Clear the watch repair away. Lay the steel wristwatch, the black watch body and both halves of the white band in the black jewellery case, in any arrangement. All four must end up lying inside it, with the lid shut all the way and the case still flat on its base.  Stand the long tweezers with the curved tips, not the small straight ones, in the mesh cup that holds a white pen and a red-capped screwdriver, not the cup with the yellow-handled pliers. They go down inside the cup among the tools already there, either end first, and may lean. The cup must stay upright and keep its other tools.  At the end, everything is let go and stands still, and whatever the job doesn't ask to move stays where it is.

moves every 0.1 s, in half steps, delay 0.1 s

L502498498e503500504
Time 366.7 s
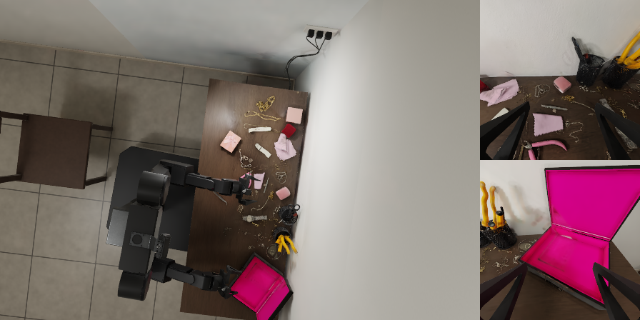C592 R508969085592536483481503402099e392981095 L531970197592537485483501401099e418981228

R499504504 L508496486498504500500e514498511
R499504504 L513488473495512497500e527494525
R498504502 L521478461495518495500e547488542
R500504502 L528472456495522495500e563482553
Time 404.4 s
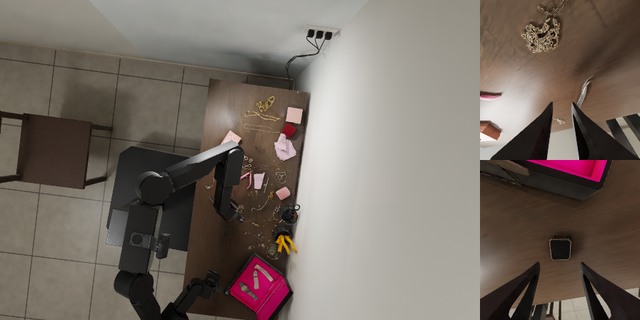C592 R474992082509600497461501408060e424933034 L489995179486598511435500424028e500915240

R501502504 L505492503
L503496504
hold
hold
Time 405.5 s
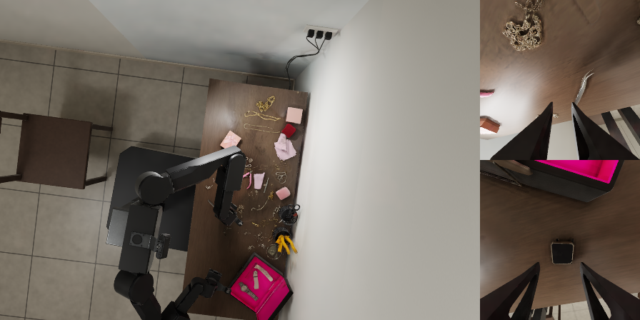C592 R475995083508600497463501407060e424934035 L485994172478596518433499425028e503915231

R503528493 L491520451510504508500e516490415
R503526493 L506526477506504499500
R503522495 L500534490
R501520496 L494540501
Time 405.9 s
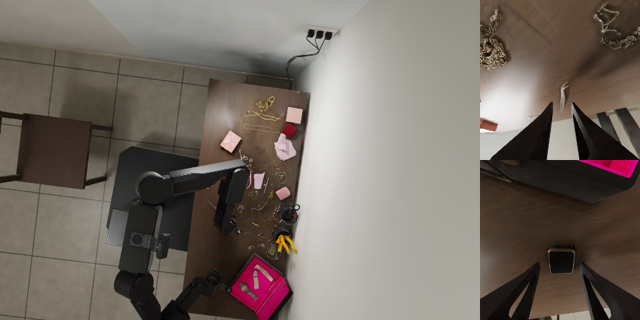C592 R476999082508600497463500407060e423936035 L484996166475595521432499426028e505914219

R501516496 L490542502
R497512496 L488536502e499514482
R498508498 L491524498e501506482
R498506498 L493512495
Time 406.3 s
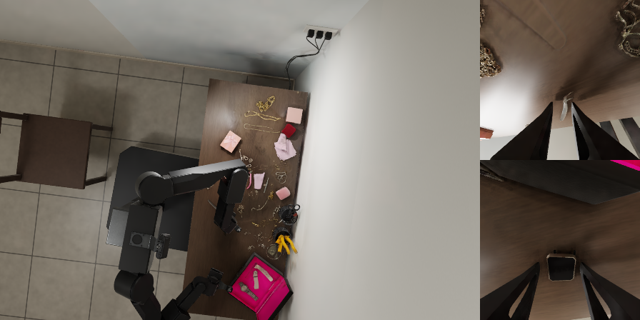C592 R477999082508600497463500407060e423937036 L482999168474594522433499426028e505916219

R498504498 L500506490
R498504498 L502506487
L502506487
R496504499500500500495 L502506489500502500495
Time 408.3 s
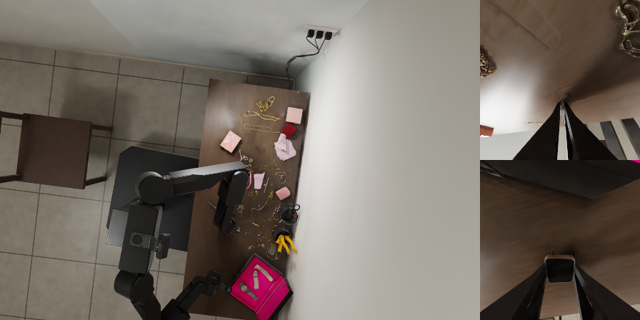C592 R475997083507600498461501408038e424936035 L483999167475594524433501426006e506914217

R491438496 L515428485e515432493
R493458497 L508448488e511444492
R493480497 L507472497
R497488493e502480491 L496486499
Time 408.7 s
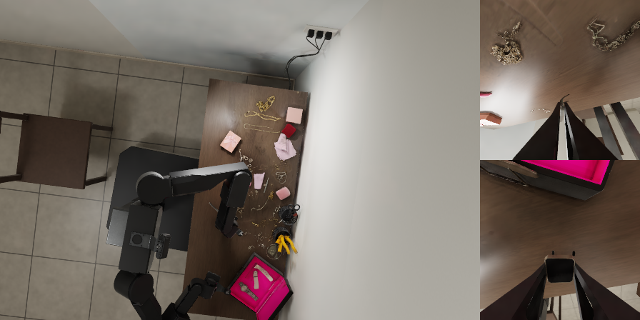C592 R474989084508600498462501408038e426931034 L486990165475594522433500425006e507906217

R498492492e500482492 L494490499
R496494491 L494490499
R498494492 L494490499
R498496490 L498492498
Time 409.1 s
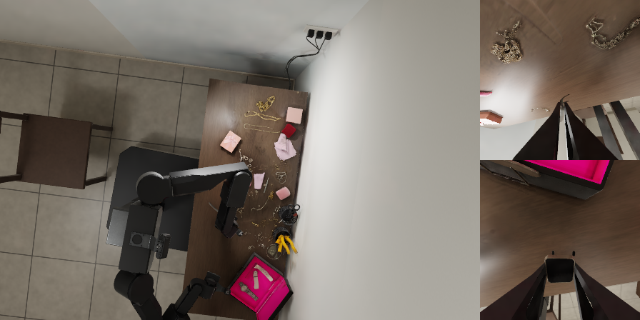C592 R474988084508600498462501407038e427930033 L485989165475594522433500426006e508905216

R499496494 L500494498
R499496496
hold
hold
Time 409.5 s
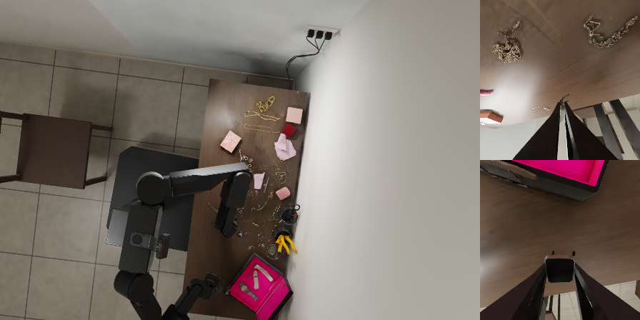C592 R474988083508600497462500407038e427929033 L485988164475594522432499426006e508904216

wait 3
R510494500500502500500 L516480499495500493500
R522488500500506500500 L532460498487500484500
R535484499502508498500 L557442499479500474500
R535488503502508500500 L574436506474498470500
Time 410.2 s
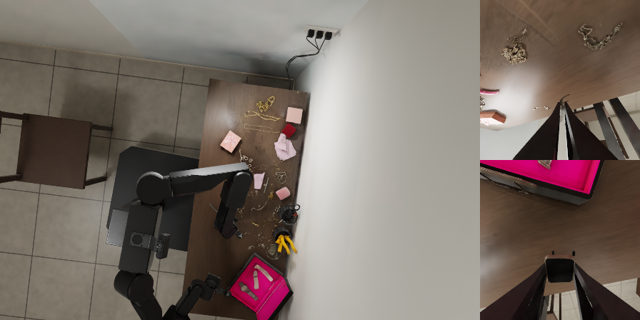C592 R477985082509600496460500408038e429927033 L489983163484598516430500428006e508900220

R542494506502510502500e543488512 L589432509471498467500
R554490508502512500500e552486516 L599428505468498463500
R562488502497512496500 L605432504467498464500
R558494505500512498500 L611436503466498462500
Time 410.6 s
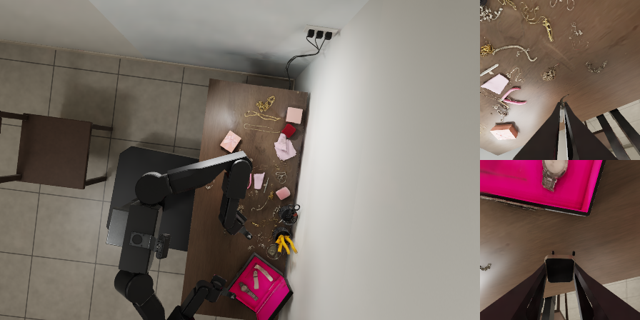C592 R484982082509600497453501412038e435924034 L507970162508599494430501429006e506892232

R556500507500512502500 L614440509468494463500
R562500504500514502500 L618438508468494463500
R566500504500514502500 L624438511468492461500
R566502504500516502500 L628438518470490461500
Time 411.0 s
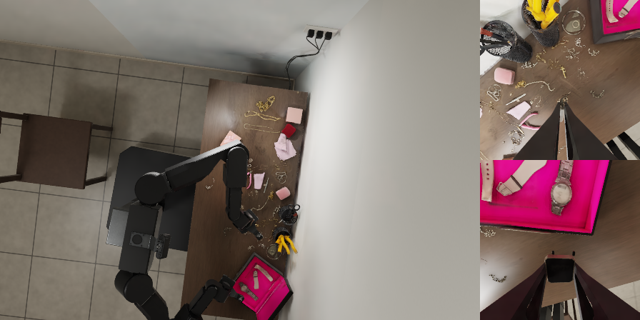C592 R493980082509600496447501415038e442923037 L523960160529592473428502430006e503889242

R562510504500516500500 L624448521470492463500
R556518505500516500500e542502529 L620456520468492463500
R552522506502516502500e538504529 L617472526471490465500
R563510500500516498500 L606494531471492467500
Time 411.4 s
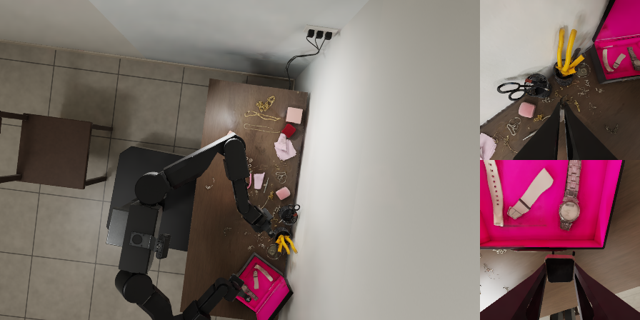C592 R504982082507600495438501421038e449923042 L547945157554568450429505430006e499891250

R551520502500514500500 L592516533476492472500
R540528507502512502500 L585526539479490478500
R536528505502512502500 L568538536484490483500
R534530506502512502500 L556548536489490486500
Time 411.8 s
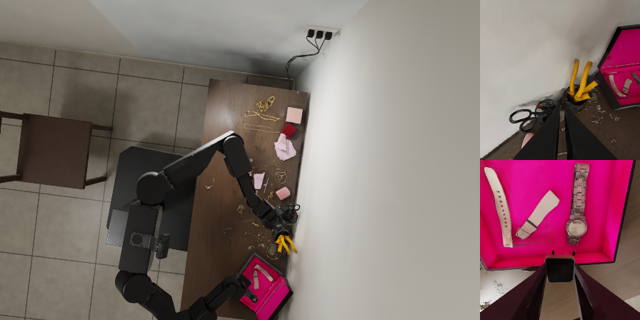C592 R511985081507600494433500425038e453925046 L560945158564548440430506429006e498897252

R522536510502508502500 L534562530495494493500
R512538510502508502500 L522570528500494498500
R508538509502508502500 L512572522
R510536508502506502500 L505576515
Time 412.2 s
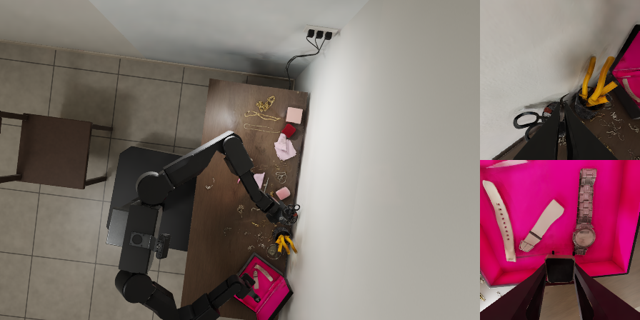C592 R515989081507599493430500429038e455928049 L566953162569541440432506427006e498903252

R508530511 L503576514
R504526509 L501578518505496503500
R502524510 L501572518505496503500
R502524510 L501566516
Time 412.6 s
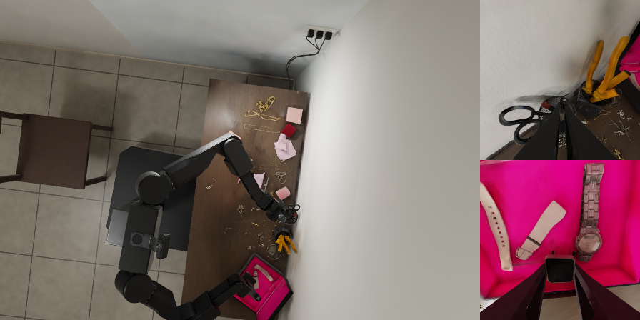C592 R516993081507599493429500430038e455931051 L566965162569541440433506426006e498909249

R500520512 L503556516
R500516512 L501548516
R502514512 L501536514
R502514512 L500532512
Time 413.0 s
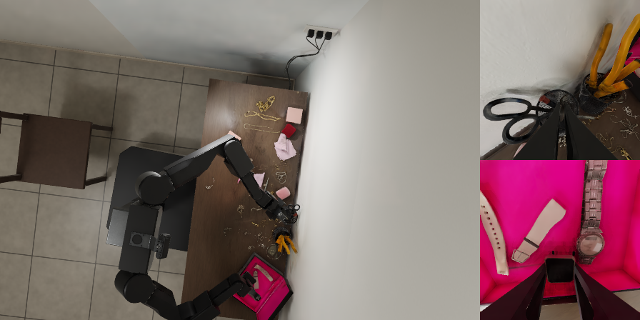C592 R516995081507600493429500430038e455932051 L566970163569542441433506426006e498911248

R500514512 L498526511
R500512512 L498524511
R502512512 L498522511
R502510510 L498522511
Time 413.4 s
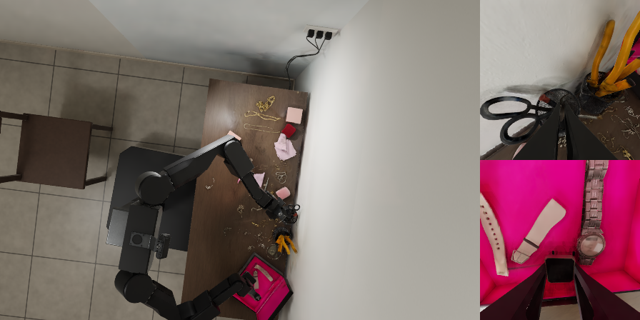C592 R516995081507600493429500430038e455932052 L566971163569542441433506426006e498912248

R500508508502502502517 L498522511502500500516
R498504502502502502517e497512505 L498522511502500500516
R500502502502500500512 L498518511502498502511
R497506505 L501508506
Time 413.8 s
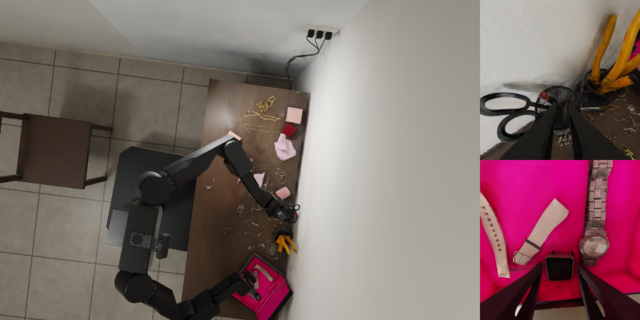C592 R517996082507600493428500430053e455934053 L566973164569542441433506426020e498913248

R498502502
hold
hold
hold
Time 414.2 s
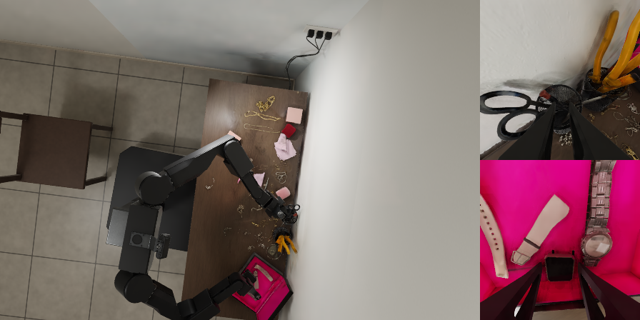C592 R516996082507600494428501430053e454934053 L566973164569542441433506426020e497913248

hold
hold
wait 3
R500480500 L490480510
R500456500 L481458518
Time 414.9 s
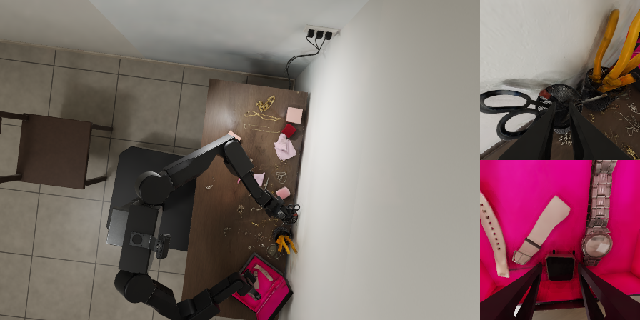C592 R516996082506600495428501430053e455933053 L566974164569542441433507426020e497913249

R506444491494488499500 L466448525
R515438483491474498500 L462446536
R511444461488466500500 L454454546
R509446449486462501500 L442464550
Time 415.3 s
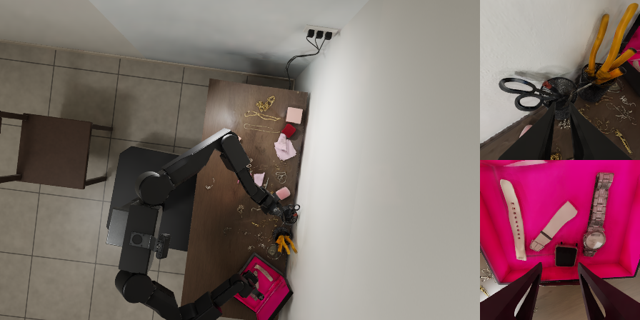C592 R519986082506600494439499421053e457924050 L558969171569543442433506426020e493910257

R511434443484456499500 L426484561
R513424440484450499500 L416502569
R509416439484450501500e488388458 L406522573
R505414440484452501500e482386461 L402530574
